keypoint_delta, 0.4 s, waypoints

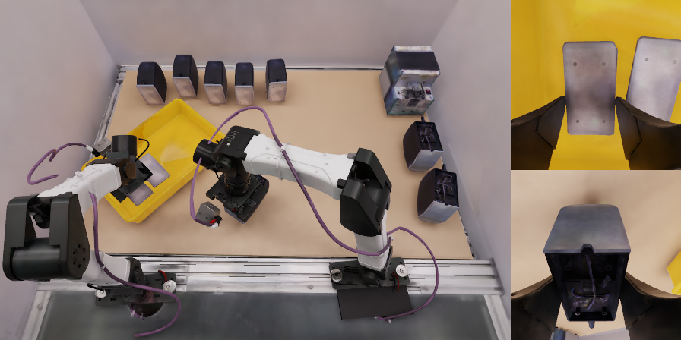R -33 723 315, -6 99 -10, -82 1 57, 62. L -380 816 388, -44 82 36, 65 1 76, 60. Camera 842, -1 88 47, 100 1 0

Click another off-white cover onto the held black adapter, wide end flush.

R500531500486500510522502486 L500501499488497488513499518
